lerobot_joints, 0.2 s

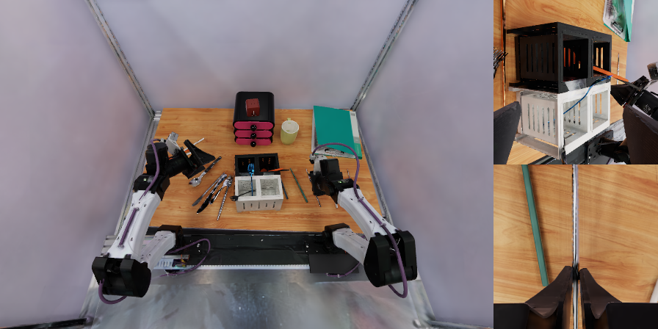R joints 10 57 30 -30 -1 -2, 226 -269 64, 55 10 -83, 20 -98 1, 5. L joints -4 50 44 -24 33 -46, 259 175 234, 69 -59 -43, 0 -58 81, 84. Camera -183 6 943, 52 2 -86, 0 -100 -2
{"right_j1.pos": 10.2, "right_j2.pos": 56.8, "right_j3.pos": 29.7, "right_j4.pos": -29.5, "right_j5.pos": -1.0, "right_j6.pos": -2.0, "right_grip.pos": 6, "left_j1.pos": -3.8, "left_j2.pos": 50.4, "left_j3.pos": 43.6, "left_j4.pos": -24.0, "left_j5.pos": 32.5, "left_j6.pos": -45.7, "left_grip.pos": 100}

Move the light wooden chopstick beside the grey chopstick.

{"right_j1.pos": -2.9, "right_j2.pos": 57.3, "right_j3.pos": 32.7, "right_j4.pos": -31.5, "right_j5.pos": -8.8, "right_j6.pos": -12.0, "right_grip.pos": 0, "left_j1.pos": -3.8, "left_j2.pos": 50.4, "left_j3.pos": 43.6, "left_j4.pos": -24.0, "left_j5.pos": 32.5, "left_j6.pos": -45.7, "left_grip.pos": 100}
